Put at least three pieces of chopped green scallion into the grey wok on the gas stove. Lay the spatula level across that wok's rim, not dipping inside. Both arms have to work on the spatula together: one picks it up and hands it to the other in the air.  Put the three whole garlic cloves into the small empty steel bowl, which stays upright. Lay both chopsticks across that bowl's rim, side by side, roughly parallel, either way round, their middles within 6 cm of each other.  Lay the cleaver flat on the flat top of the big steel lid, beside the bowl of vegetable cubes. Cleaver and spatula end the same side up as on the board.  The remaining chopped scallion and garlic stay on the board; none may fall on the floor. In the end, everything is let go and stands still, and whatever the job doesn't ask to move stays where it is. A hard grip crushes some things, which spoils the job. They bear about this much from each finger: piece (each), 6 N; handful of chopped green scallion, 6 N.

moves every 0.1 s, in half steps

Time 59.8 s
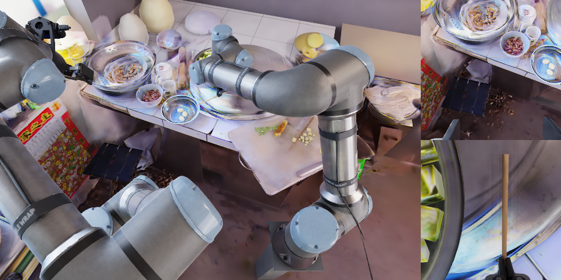C555 R504710461499600500549501413004 L399630395500588547600500501088

R253530486498538499496
R268530476498536499496
R293528470498532499496
R322526467498528499496
R359522471498522499496
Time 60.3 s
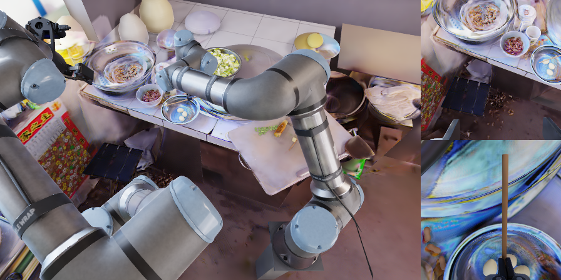C555 R470714458499600500532500405004 L399630395500588547600500501088

R398518477500516500496
R436514483500510500496
R463510490500506500496
R483506495
R492506498
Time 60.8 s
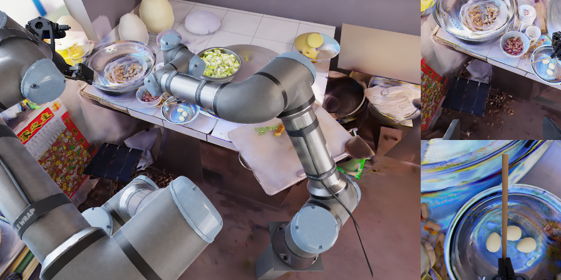C555 R460716455498600500527500404004 L399630395500588547600500501088

R496504499
R498504499
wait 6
R498512499
R494522498
R494528498
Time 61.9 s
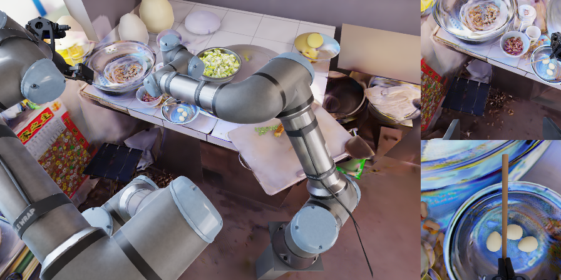C555 R460717455498600500526500404004 L399630395500588547600500501088

R495532497
R497532497
R499526498
R499518498
R500512500500500500514
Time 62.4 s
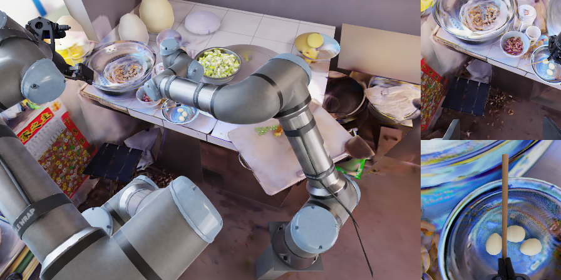C555 R459721455498600500526500404004 L399630395500588547600500501088

R500506500500500500512
R500504500500500500512
R501502498500500500512
hold
hold
